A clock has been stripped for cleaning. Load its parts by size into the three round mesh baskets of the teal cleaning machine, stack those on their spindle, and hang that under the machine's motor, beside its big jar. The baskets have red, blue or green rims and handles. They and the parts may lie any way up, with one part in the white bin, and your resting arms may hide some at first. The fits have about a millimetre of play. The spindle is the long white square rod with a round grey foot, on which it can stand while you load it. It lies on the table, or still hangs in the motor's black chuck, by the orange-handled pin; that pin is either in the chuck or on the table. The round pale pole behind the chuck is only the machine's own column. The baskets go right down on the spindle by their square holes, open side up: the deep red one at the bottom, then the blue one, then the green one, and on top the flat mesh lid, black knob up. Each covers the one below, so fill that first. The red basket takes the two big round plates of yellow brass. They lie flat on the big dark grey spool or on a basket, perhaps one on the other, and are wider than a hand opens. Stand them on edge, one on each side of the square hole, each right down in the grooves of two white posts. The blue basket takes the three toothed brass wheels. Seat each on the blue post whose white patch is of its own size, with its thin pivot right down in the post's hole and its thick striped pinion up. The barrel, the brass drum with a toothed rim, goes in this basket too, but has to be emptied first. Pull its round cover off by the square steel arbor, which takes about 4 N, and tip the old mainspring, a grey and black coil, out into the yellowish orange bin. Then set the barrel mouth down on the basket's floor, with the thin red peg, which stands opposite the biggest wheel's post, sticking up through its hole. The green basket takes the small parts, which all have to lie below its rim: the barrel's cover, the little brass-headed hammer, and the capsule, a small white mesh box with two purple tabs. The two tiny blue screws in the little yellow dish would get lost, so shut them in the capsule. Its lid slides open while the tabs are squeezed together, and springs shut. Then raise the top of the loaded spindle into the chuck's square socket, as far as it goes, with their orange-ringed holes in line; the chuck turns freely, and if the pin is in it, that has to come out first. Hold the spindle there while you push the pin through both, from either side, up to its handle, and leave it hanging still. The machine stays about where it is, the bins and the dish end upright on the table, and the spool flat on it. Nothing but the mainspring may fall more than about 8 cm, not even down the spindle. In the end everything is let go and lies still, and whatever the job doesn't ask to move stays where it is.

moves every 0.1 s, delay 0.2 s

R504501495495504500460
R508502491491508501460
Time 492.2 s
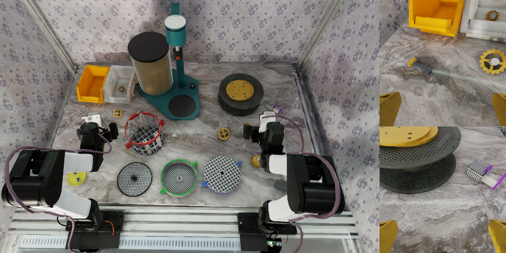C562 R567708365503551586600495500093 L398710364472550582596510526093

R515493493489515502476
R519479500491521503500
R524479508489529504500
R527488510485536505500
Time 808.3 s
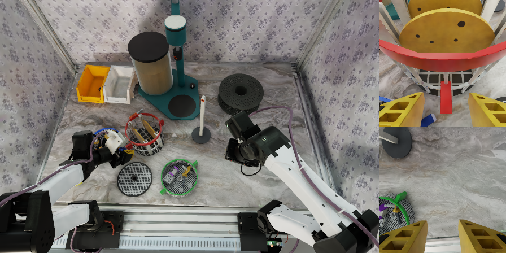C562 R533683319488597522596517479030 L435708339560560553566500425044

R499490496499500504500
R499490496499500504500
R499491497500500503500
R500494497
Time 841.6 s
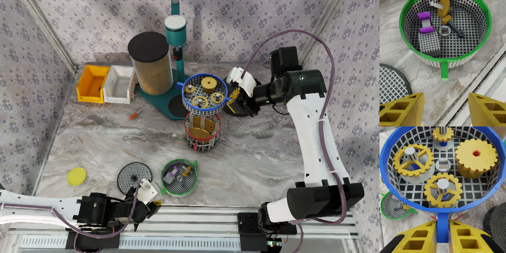C562 R525644349431568525536502593009 L464708290549575544567500425043

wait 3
R500502502
R500503503501501499491
R500506503
R499508502
R500509502501500499491
R500511501
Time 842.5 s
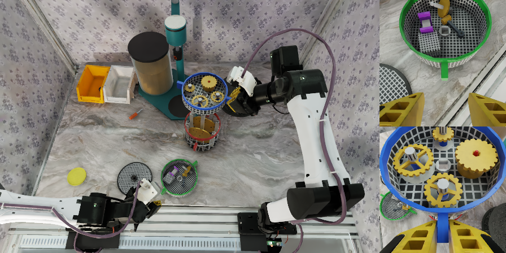C562 R525644349431567526536501593009 L464708290549575544567500425043

R500510502
R500509502
R500507502
R500507502
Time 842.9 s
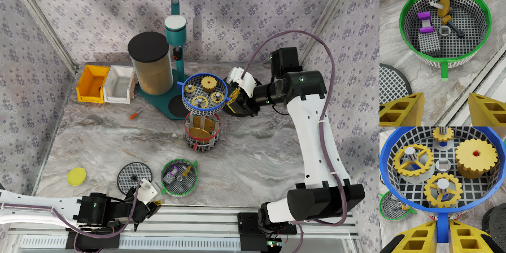C562 R525644349431568526536501593009 L464708290549575544567500425043

R499507502
R500506502
R500503501
R500502501
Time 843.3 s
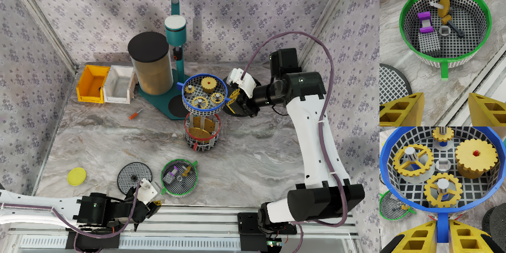C562 R525646349431568526536501593009 L464708290549575544567500425043

hold
hold
hold
hold
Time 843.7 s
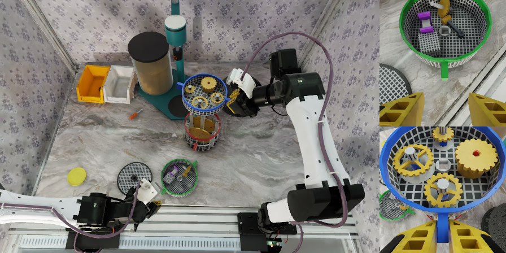C562 R525646349431567526536500593009 L464708290549575544567500425043

hold
hold
hold
hold
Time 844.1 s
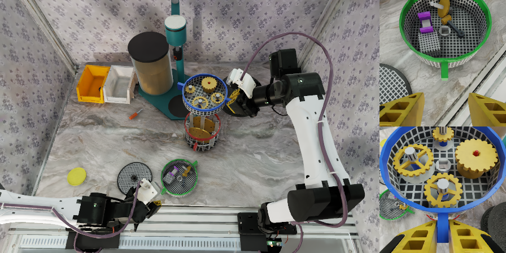C562 R525646349432568526536500593009 L464708290549575544567500425043

hold
R500502496497500499491
R500504493495499499491
R500504496497499499491
R499504499499499500491
R499506499
R499508499
R499506499
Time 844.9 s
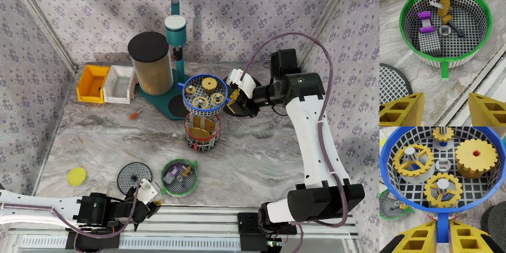C562 R525647349432569526536501593009 L464708290549576544567500425043

R499503499
hold
hold
hold
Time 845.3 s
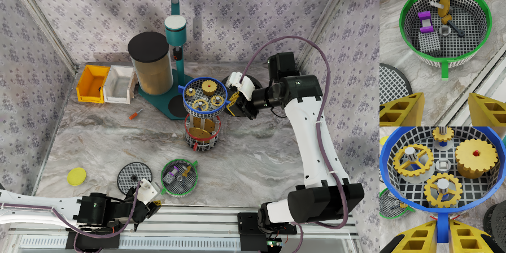C562 R525649349432569525536501593009 L464708290549576544567500425043

hold
R497500503502499501491
R496500506505498502491
R496509508506499501491
R497517509506499501491
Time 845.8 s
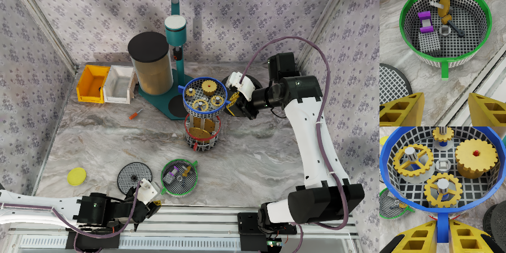C562 R525650349432568526536500593009 L464708290549576544567500425043

R497528508505499501491
R498534509505499501491
R498537509505499501491
R498536510505499501491
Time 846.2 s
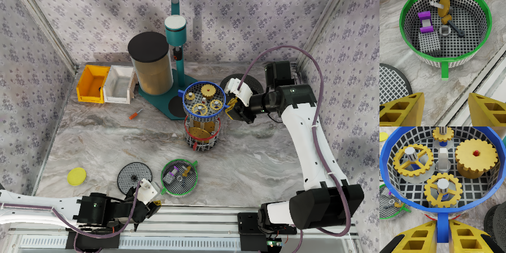C562 R525660349432568526536500593009 L464708290549576544567500425043

R498540509504499501491
R498544508502499500491
R498541505
R498535503501500500491
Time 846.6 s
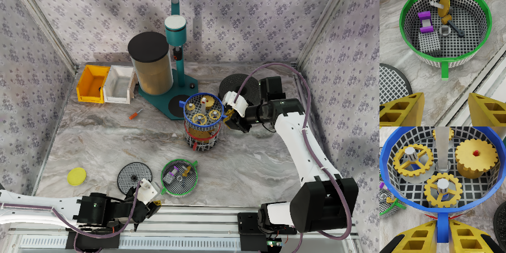C562 R525675349432568525535501594009 L464708290549576544567500425043

R499527502
R499520501
R499514500
R499512499498500500491
